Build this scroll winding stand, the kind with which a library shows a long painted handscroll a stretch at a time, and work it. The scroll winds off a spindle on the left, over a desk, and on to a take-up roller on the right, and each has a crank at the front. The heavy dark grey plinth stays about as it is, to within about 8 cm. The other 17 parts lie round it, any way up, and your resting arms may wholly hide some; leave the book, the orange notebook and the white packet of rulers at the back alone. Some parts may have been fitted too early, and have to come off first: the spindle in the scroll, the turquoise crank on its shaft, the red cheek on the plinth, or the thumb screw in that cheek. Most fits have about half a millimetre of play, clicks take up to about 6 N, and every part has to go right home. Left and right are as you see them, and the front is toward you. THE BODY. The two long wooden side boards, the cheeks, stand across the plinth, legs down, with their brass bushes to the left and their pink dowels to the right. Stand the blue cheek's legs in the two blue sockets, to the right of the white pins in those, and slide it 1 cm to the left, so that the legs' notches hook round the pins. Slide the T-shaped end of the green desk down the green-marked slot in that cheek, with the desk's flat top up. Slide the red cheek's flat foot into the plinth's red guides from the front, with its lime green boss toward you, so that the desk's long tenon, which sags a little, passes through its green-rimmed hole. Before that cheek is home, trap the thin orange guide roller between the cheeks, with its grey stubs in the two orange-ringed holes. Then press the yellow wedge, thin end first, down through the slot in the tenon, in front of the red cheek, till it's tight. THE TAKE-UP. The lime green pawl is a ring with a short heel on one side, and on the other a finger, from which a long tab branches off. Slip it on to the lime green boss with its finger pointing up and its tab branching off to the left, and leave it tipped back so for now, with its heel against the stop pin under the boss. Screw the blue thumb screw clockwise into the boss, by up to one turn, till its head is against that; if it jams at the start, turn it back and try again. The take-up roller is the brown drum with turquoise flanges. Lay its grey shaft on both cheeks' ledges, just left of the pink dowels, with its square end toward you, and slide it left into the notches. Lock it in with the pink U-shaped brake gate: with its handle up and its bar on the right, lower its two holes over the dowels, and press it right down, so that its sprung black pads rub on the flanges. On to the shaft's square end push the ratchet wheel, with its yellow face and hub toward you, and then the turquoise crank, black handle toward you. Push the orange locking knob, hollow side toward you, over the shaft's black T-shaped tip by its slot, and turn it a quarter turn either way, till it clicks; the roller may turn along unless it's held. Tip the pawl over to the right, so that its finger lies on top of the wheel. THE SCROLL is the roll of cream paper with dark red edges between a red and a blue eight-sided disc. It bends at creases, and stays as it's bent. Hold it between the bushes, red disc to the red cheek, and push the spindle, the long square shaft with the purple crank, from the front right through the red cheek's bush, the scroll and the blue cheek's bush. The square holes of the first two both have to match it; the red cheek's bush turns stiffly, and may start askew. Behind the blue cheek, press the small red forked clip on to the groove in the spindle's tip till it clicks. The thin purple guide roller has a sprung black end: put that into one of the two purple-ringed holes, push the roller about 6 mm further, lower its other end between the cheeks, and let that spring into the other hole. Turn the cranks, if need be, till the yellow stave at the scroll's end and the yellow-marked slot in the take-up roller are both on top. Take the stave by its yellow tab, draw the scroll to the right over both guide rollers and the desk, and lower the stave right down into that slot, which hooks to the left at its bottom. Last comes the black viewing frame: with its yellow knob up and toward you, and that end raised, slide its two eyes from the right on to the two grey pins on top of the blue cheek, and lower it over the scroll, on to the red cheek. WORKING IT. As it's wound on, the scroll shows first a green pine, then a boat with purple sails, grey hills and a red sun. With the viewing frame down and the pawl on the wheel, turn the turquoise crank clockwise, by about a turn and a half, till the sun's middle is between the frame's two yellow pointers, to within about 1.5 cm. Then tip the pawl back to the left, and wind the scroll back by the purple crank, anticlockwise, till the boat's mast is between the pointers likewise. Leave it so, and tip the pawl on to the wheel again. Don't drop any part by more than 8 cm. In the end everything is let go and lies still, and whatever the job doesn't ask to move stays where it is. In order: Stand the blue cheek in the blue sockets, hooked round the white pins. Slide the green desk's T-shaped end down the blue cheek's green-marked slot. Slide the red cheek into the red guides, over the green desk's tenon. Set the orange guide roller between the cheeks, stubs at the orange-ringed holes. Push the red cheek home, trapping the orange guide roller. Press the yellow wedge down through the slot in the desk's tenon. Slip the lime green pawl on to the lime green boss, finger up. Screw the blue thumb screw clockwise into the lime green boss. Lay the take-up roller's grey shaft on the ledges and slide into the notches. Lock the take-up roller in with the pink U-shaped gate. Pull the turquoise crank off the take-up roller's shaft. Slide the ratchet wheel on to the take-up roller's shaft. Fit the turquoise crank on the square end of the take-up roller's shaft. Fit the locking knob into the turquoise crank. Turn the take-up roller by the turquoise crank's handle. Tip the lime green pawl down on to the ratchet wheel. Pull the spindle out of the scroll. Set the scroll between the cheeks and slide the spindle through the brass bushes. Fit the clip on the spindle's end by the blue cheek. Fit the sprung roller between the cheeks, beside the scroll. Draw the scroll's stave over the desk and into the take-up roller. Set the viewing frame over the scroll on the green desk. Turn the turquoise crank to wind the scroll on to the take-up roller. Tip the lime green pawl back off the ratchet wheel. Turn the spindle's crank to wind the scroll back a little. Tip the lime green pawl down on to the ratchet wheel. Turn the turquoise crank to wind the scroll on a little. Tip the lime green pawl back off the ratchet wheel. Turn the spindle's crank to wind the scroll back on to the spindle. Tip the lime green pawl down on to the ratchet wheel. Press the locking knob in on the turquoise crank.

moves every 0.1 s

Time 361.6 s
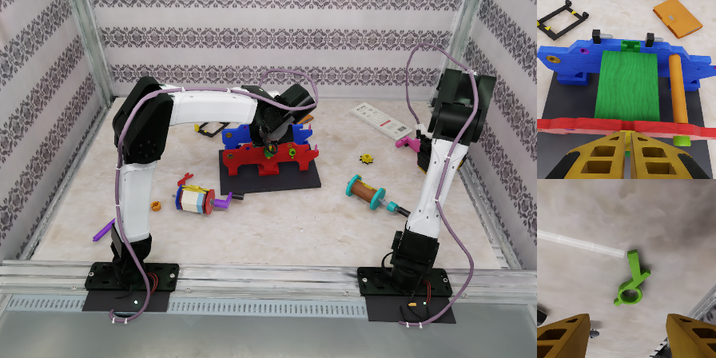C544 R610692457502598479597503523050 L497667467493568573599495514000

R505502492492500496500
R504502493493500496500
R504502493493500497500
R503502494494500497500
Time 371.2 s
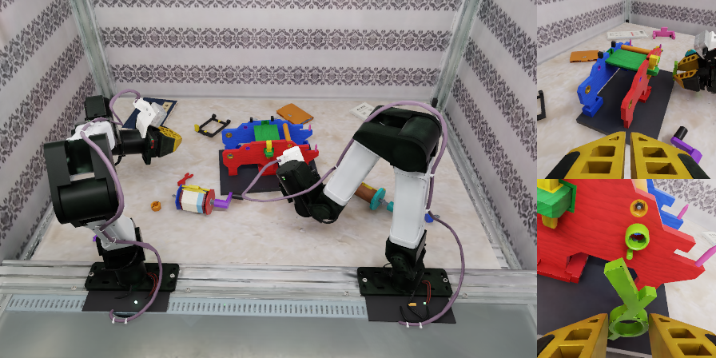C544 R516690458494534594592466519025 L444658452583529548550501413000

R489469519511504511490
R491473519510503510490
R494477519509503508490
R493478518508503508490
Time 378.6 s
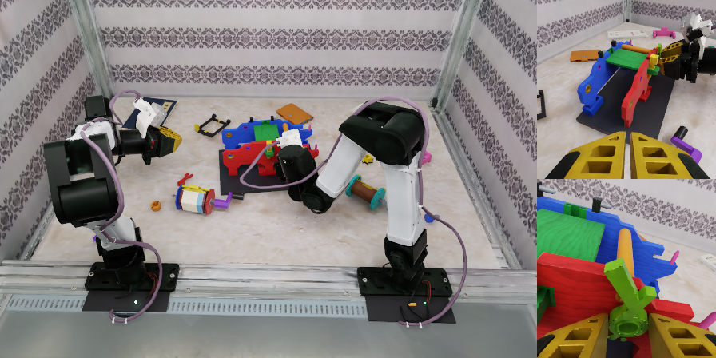C544 R513682470493521598596476512025 L444659452583529548550501413000

R498498503499501499490
R498498504501501499490
R498498504
R498498504
R498498504
R498498504
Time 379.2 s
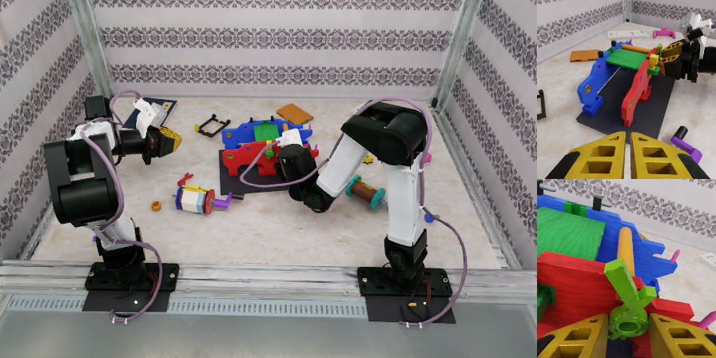C544 R513682470493522597596476512025 L444659452583529548550501413000

R498498504
R499498503
R499498502
R499498502
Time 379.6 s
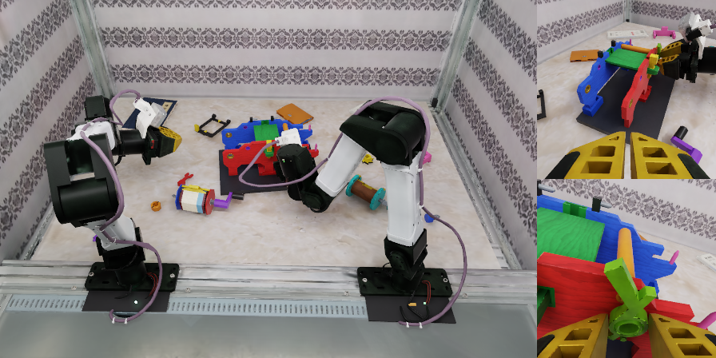C544 R513682470494521597596475511025 L444659452583529548550501413000

R499498502
R499498502
R499498502
R499499502501500495490
R499499502501500490490
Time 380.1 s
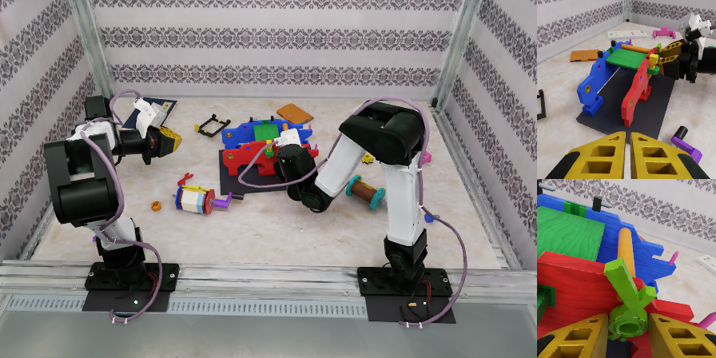C544 R513682470495521598595472511025 L444659452583529548550501413000

R499499502502500485490
R500500502502499482490
R500500502501499480490
R500501501501499480490
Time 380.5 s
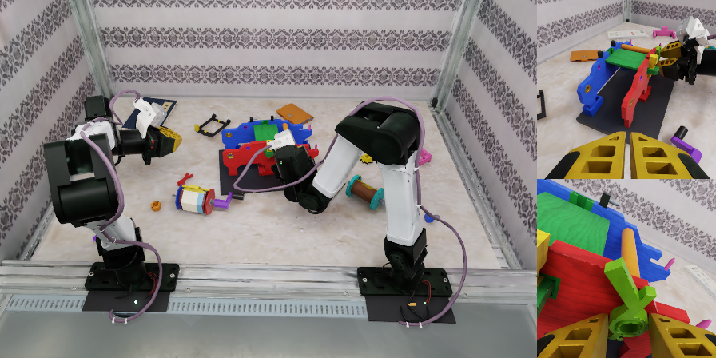C544 R513682470498520598590458510025 L444659452583529548550501413000

R500501501501499485490
R500501502500499487490
R500501502499499488490
R500501501499499489490
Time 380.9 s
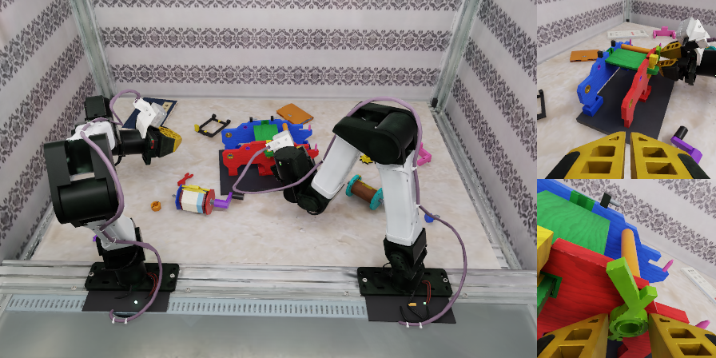C544 R513682470499518598589456509025 L444659452583529548550501413000

R500501501499499489490
R500501502499499489490
R500501501499499489490
R500501501499499489490
R502505499498499493490
R503510496497500496490
R503510496497500496536
R503509496497500496536
R503509496497500496529
R501510496497499496500
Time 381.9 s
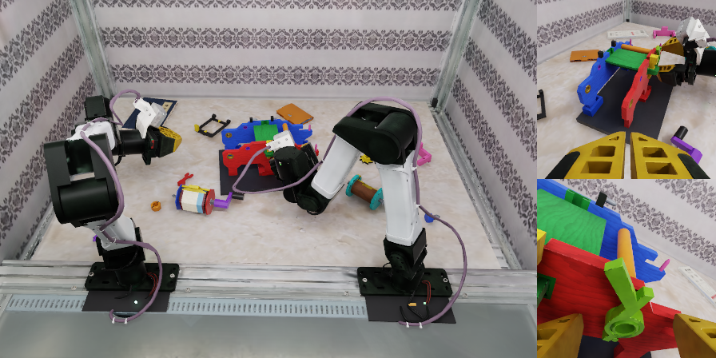C544 R514682470501518598589455508059 L444659452583529548550501413000

R501510496497498496500
R501510497497498496500
R501510497497498497500
R500510496497498497500
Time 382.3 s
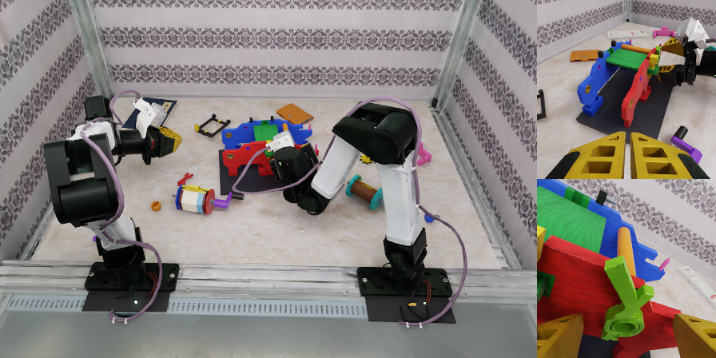C544 R514682470501518598589454508059 L444659452583529548550501413000

R500509497497498497500
R506507488497501498500
R510506481497504498500
R512504477498505498500
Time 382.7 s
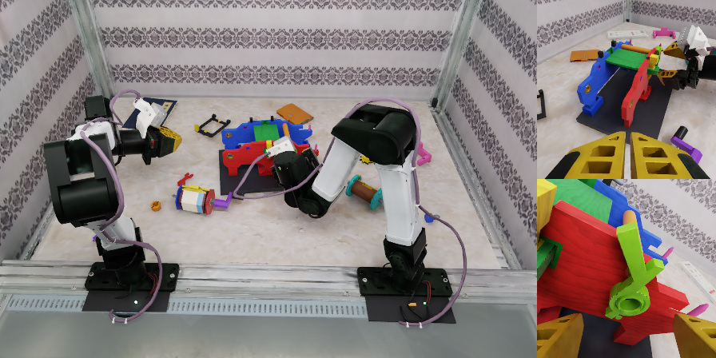C544 R515686467502522598586450510059 L444659452583529548550501413000

R512495480500507501500
R507487486502505504500
R503484490503503506500
R500485492503501506500
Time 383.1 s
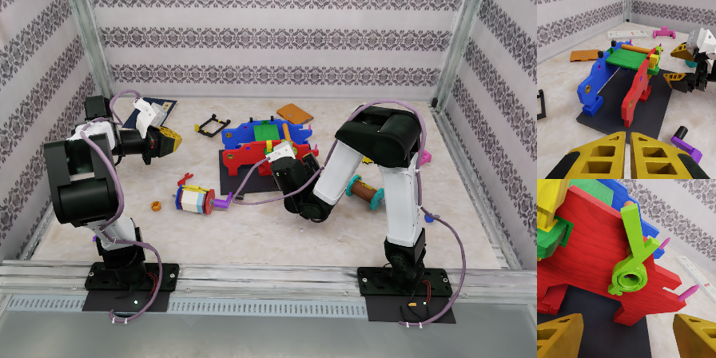C544 R516686463503522597586450509059 L444659452583529548550501413000

R499486492503500505500
R498485492503500505500
R496484492503499505500
R496484493503499506500
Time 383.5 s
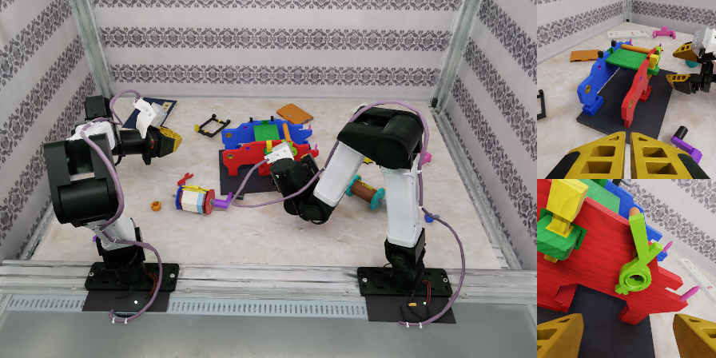C544 R514685461500522598586450511059 L444659452583529548550501413000

R499486495503500505500
R501488497502501504500
R502488497502501504500
R502488497502501504500
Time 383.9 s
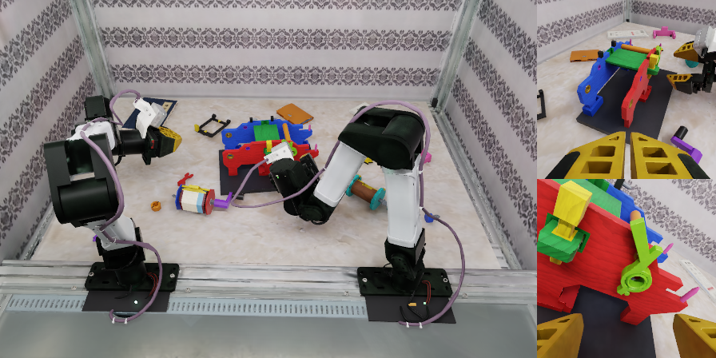C544 R513684461499521598586451511059 L444659452583529548550501413000

R502489498502501504500
R502489498502501504500
R501492498502501504500
R501495498501501503500
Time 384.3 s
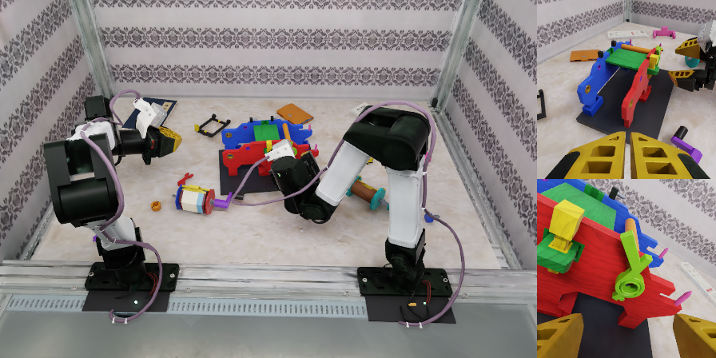C544 R514682460499520598588453511059 L444659452583529548550501413000

R501498499
hold
hold
hold
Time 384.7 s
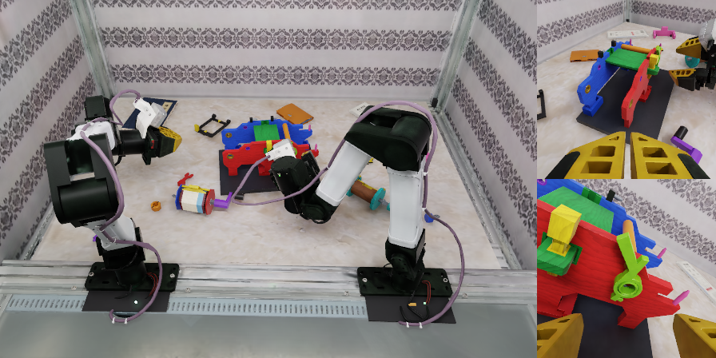C544 R514681460499520598588454510059 L444659452583529548550501413000

hold
hold
R510489493499503501487
R520478485498506503487
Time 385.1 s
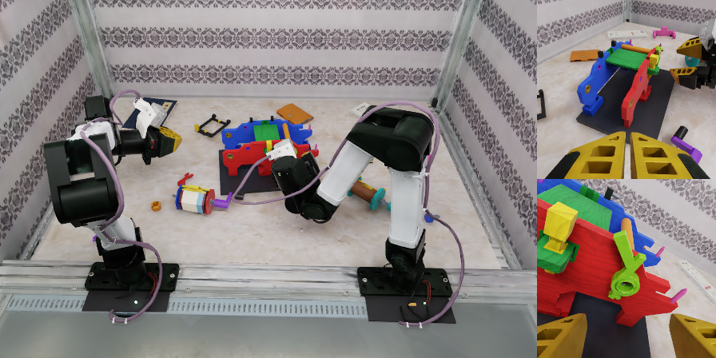C544 R515680459500520598589455509051 L444659452583529548550501413000

R527473481497509506492
R530478480495510506500
R531494482492511503500
R531501483491512502500
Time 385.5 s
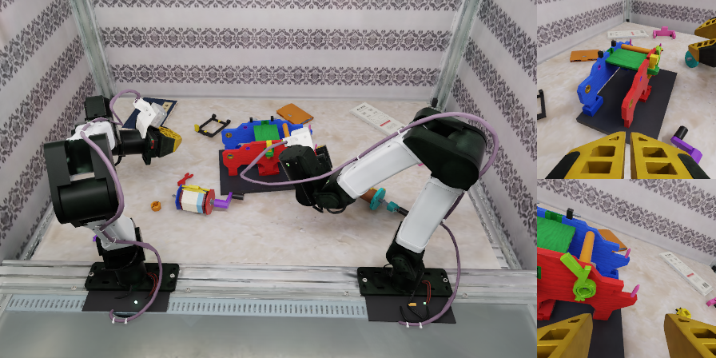C544 R523670454507523597594465502047 L444659452583529548550501413000

R530501484491513503500
R528496485492513505500
R528493486493514506500
R530494485493514506500
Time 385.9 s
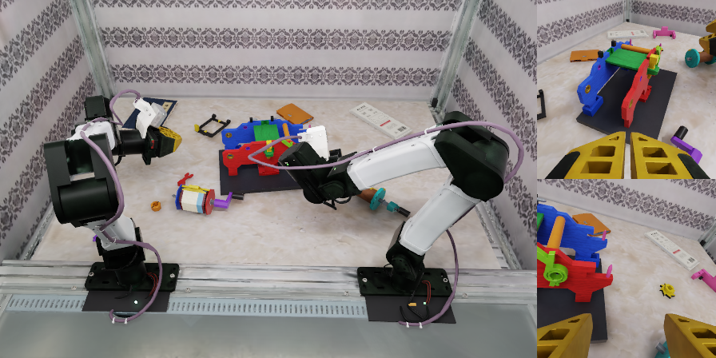C544 R531668449516531594596473493047 L444659452583529548550501413000

R533495484493515506500
R536495482492516507500
R539494481492518509500
R542494480491520510500
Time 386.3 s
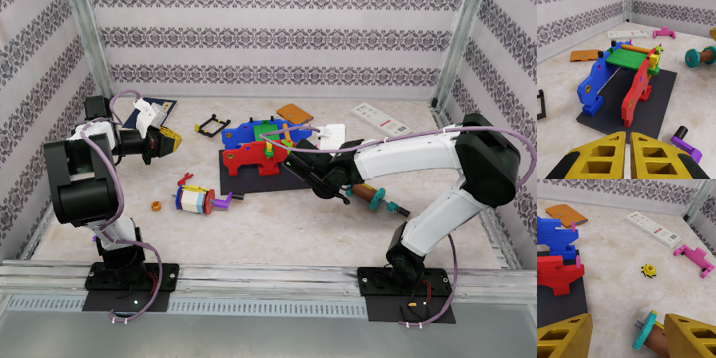C544 R540666445525538589596483480047 L444659452583529548550501413000

R545497479489521511500
R547499478487522512500
R547501477487522513500
R545502477486522513500
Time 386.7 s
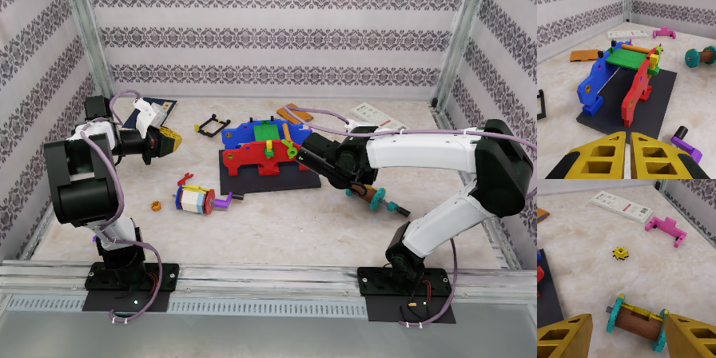C544 R553664440536550579592495461047 L444659452583529548550501413000

R543504477486521513500
R540505478486521513500
R538507478486520513500
R535508479485519513500
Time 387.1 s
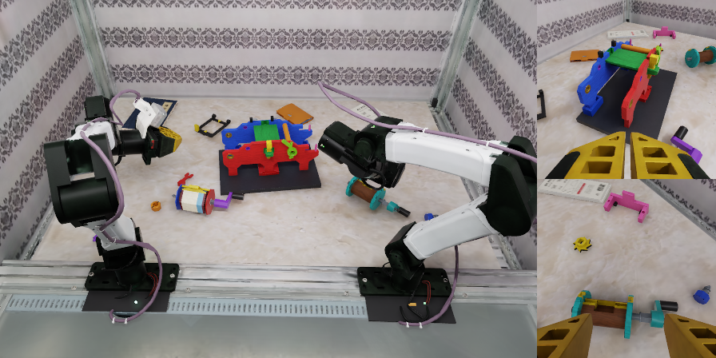C544 R567666435544563564580504440047 L444659452583529548550501413000

R533509480485518514500
R530510481486517515500
R527511483486516515500
R525513484485514515500
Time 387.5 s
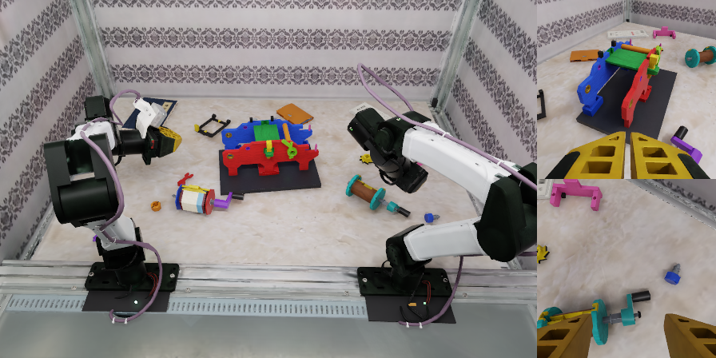C544 R580668431547575547561511421047 L444659452583529548550501413000

R523516486484513515500
R520517488485511516500
R517519492487510517500
R516521495488510518500
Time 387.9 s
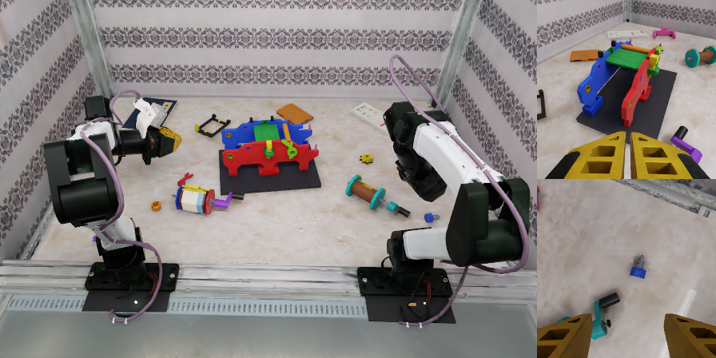C544 R590673426545585527539508408047 L444659452583529548550501413000

R514526500489510518500
R512529503490509518500
R505524506493504514500
R500523508496501512500
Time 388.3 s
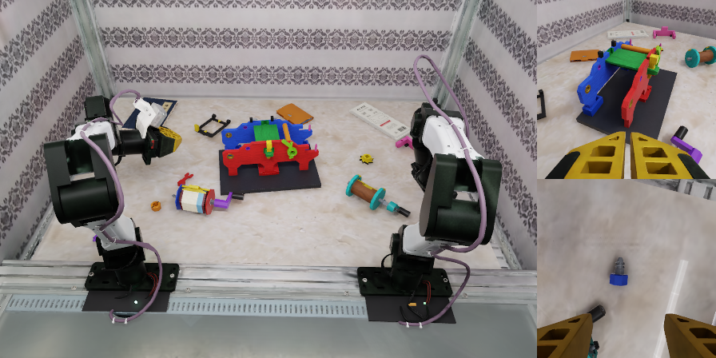C544 R597680425536593512523504403047 L444659452583529548550501413000

R496521509497499509500
R496522509497499509500
R498521508496500508500
R498518507497501507500
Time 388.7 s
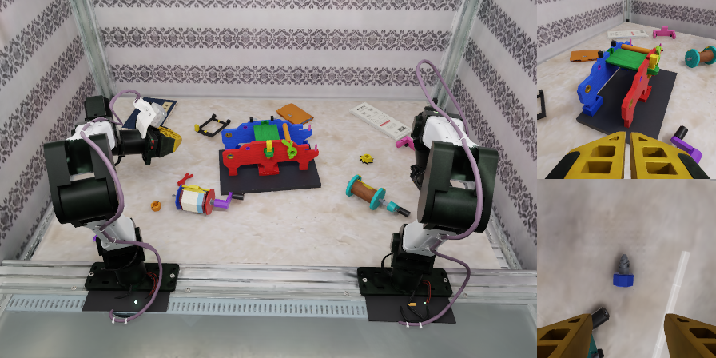C544 R597685427531595509520503402047 L444659452583529548550501413000

R498516506498500506500
R497515504498500506500
R498515503498501506500
R498515504497501506500
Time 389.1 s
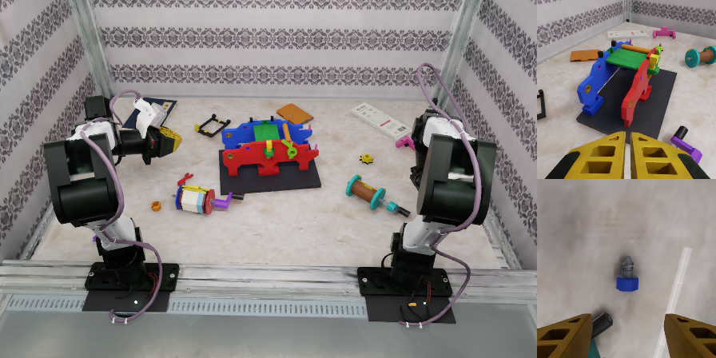C544 R597688428529595508519503402047 L444659452583529548550501413000

R498513503497501505500
R497510502497500505500
R497508501498500504500
R496507500498500504500
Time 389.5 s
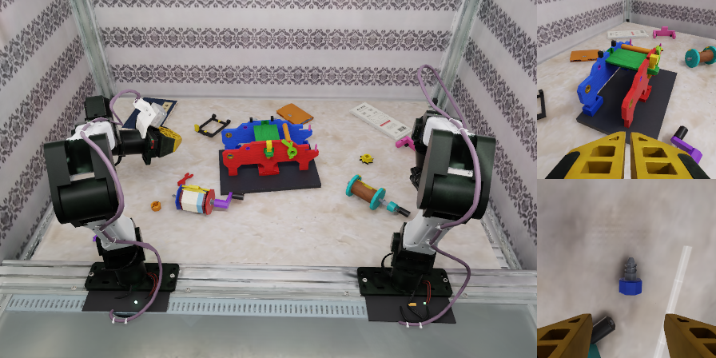C544 R597689429528596508518503402047 L444659452583529548550501413000

R496507499498500504500
R496507498497500504500
R497506499498500504500
R498504499
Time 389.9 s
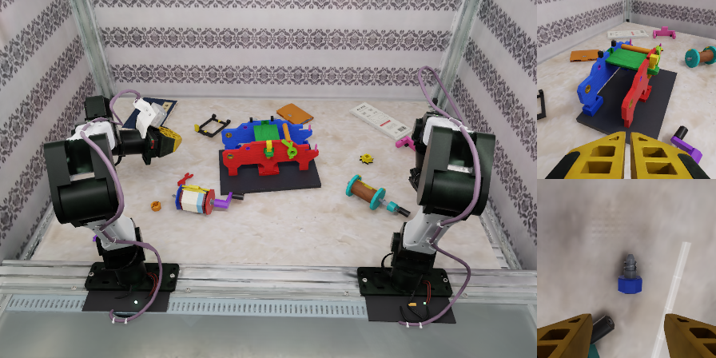C544 R597691428526596506518502402047 L444659452583529548550501413000

R499501500
R499500500
hold
hold
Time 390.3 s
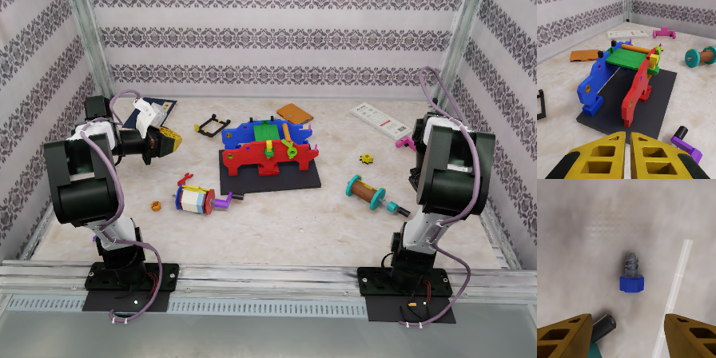C544 R596691429525597507517502402047 L444659452583529548550501413000

hold
R505509506502498498500
R510517512504497498500
R509516510503497498500
R511513515506497497500
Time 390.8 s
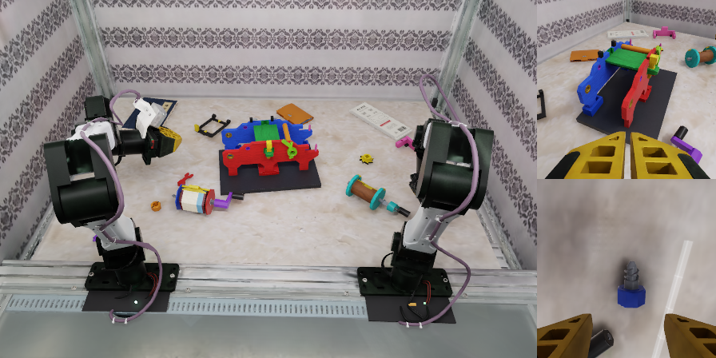C544 R598696429525597507518502402047 L444659452583529548550501413000

R512509520509497496500
R510507516508498497500
R506508508503499499500
R502507501500499500500
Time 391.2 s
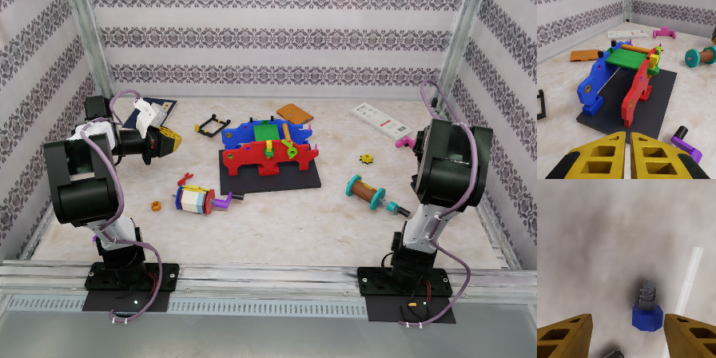C544 R600699432527596512519507402047 L444659452583529548550501413000

R500508496498500500500
R499508493497500501500
R500506494497501501500
R500506494497501501500
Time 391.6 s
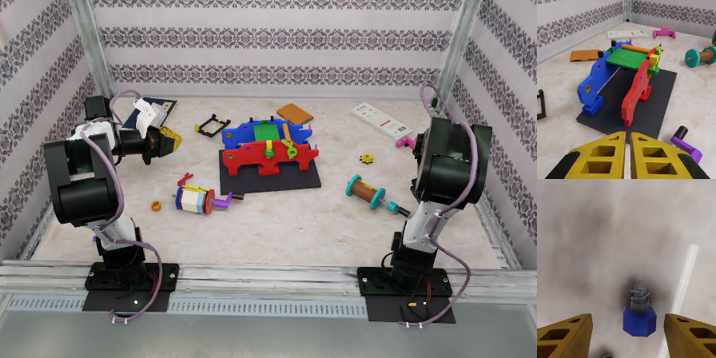C544 R600701430526596509518504402047 L444659452583529548550501413000

R499507493497501501500
R499507492497501501500
R499505494
R500502497
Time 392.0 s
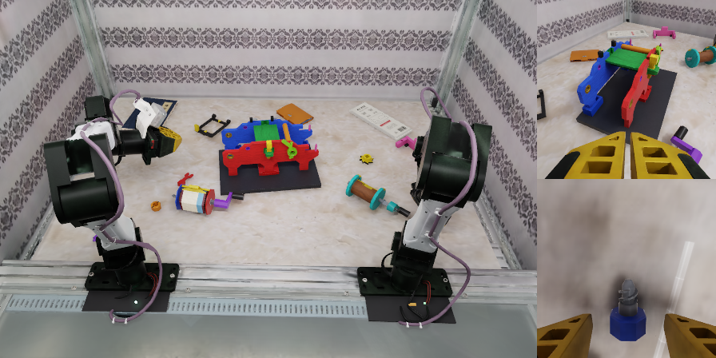C544 R600703428525597506517502402047 L444659452583529548550501413000

hold
hold
hold
R500501500500500500460
R500501500500500500460
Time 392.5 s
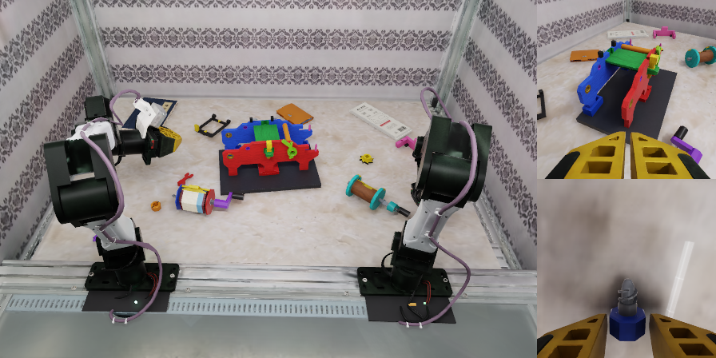C544 R600703428525597506517502402024 L444659452583529548550501413000

R500501500500500500475
R500501500500500500480
R500500500500500500480
R500500500500500500480
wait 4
R500498500
R500496500
R500494500
R501492501
R501490501
R501488501
R501486501
R500484501
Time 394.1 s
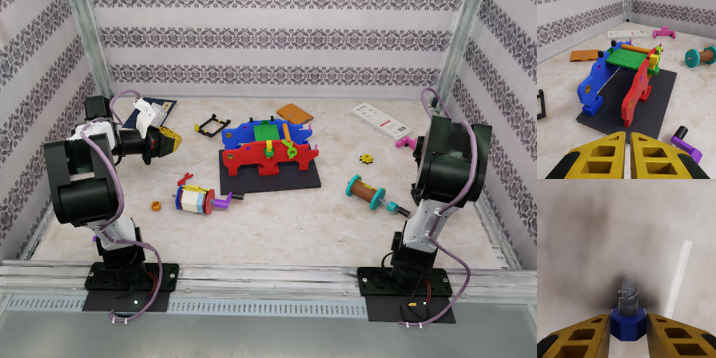C544 R600702428525597505517501401022 L444659452583529548550501413000

R501482503
R501480503
R496472502501497500490
R491465501502493500490
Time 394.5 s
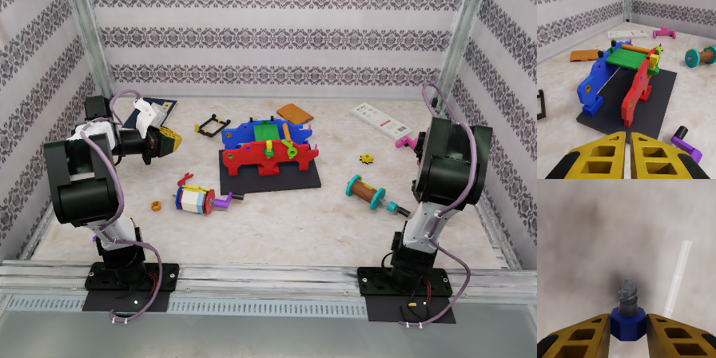C544 R600699428525597506517501401022 L444659452583529548550501413000

R481461500502486501490
R471461497502479503490
R464465494500474504490
R462467493500473505490
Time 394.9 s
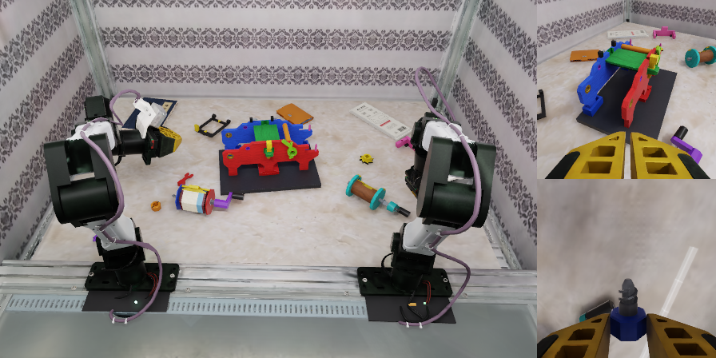C544 R592689429521597514535506407022 L444659452583529548550501413000

R461469494500472505490
R460470495500472505490
R458472497501472505490
R457474499501473505490
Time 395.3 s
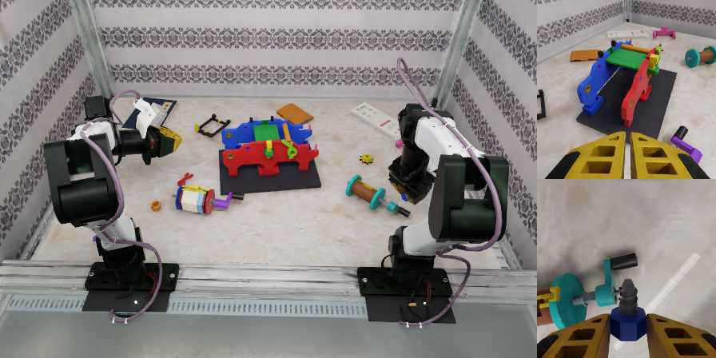C544 R580683429512597519560508420022 L444659452583529548550501413000

R456477502502473505490
R456478504502474505490
R455481507503475505490
R454484510502475505490
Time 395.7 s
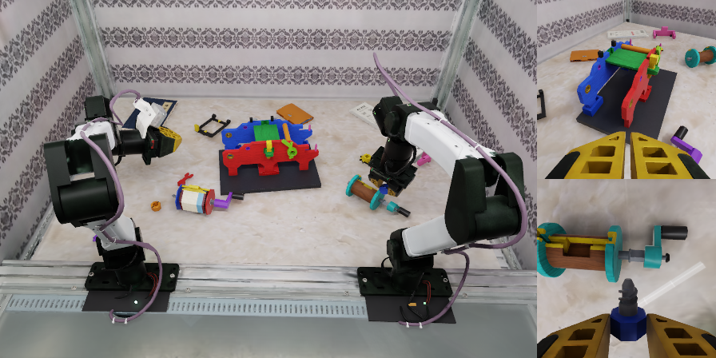C544 R566679430502597523579512440022 L444659452583529548550501413000

R466488508502482504490
R466490512503483504490
R463490516504482505490
R463490518505482505490
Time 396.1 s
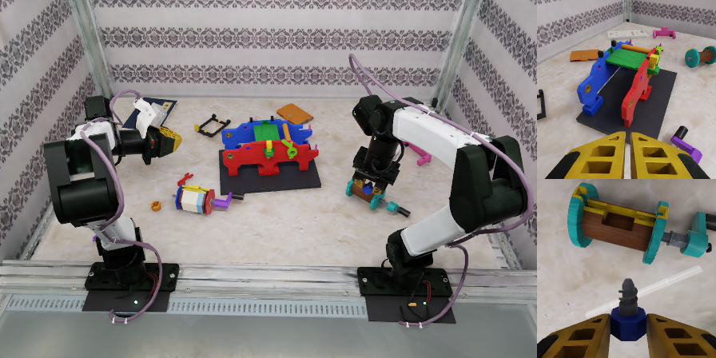C544 R556679431497598519588512454022 L444659452583529548550501413000

R459490522506482506490
R456491524507481506490
R457491524507482506490
R455492526507481507490
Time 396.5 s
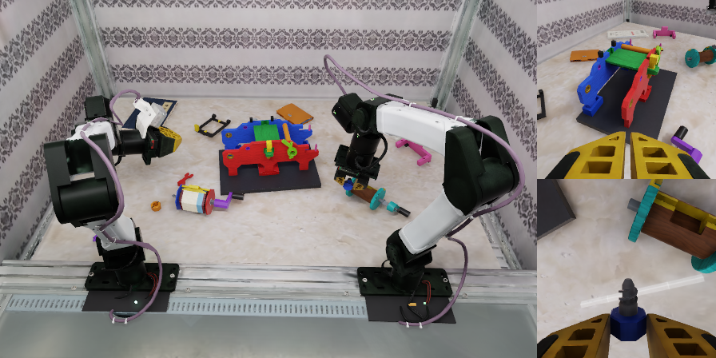C544 R545681436491598519594514470022 L444659452583529548550501413000

R454493526507481507490
R453493526507481507490
R450494527507480508490
R450494527507480508490
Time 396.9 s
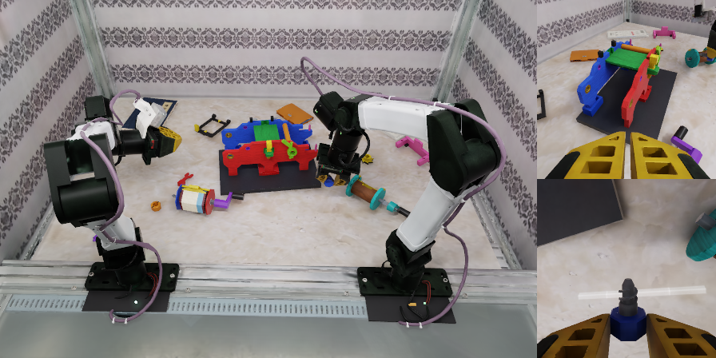C544 R534683441485597518597518486022 L444659452583529548550501413000

R449494528508480508490
R461492521507485507490
R465491521507487507490
R468490522506488506490
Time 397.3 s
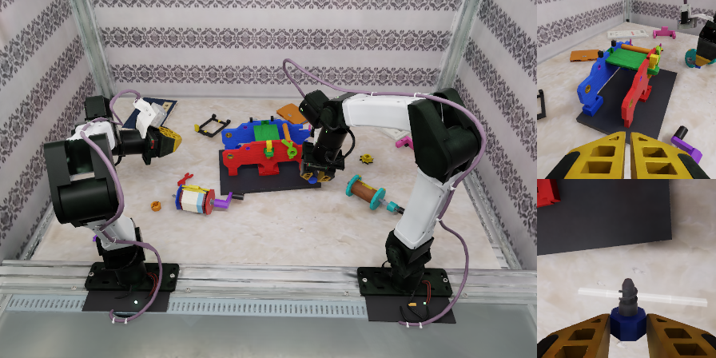C544 R525685446480596517598521499022 L444659452583529548550501413000

R467491523505488506490
R469491521505489506490
R475490515505491505490
R480488514504493505490
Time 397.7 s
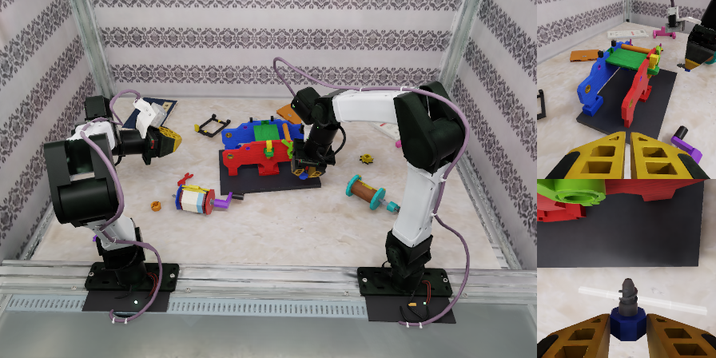C544 R520686451477596517597522506022 L444659452583529548550501413000

R483488514504494505490
R485488516504495504490
R487489515503496504490
R488489516503497504490
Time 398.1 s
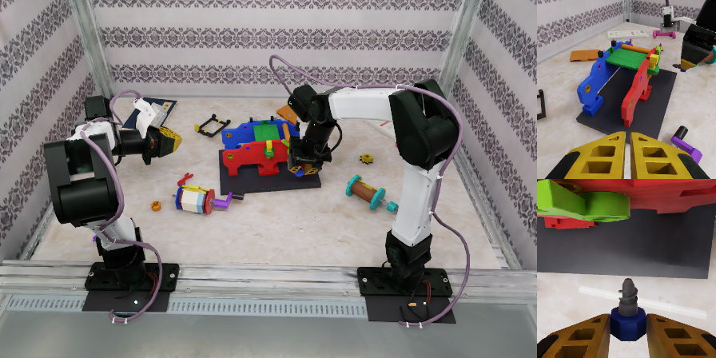C544 R517686453476595517597523509022 L444659452583529548550501413000

R489489516503497504490
R491489514503498503490
R491490511503497503490
R491490508503498503490
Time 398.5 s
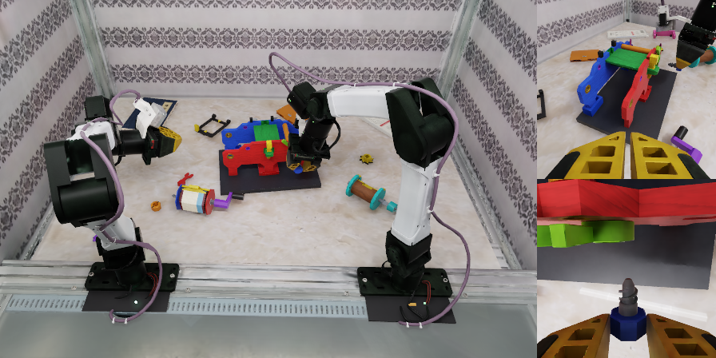C544 R517686456475595517597524509022 L444659452583529548550501413000

R492490507502498503490
R492490507502498503490
R492490507502498503490
R494492505502498502490
